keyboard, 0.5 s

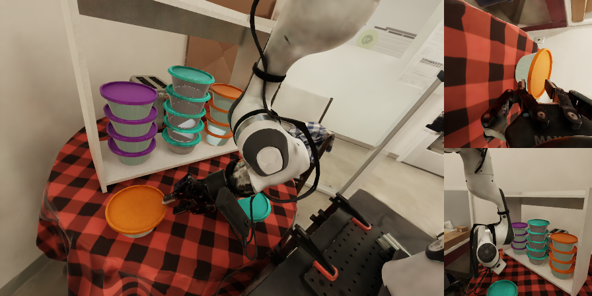R -32 412 308, -79 61 -9, -61 -79 -6, 44. Camera 494, 13 56 82, 97 -24 0

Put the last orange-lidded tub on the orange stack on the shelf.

> a2 f2
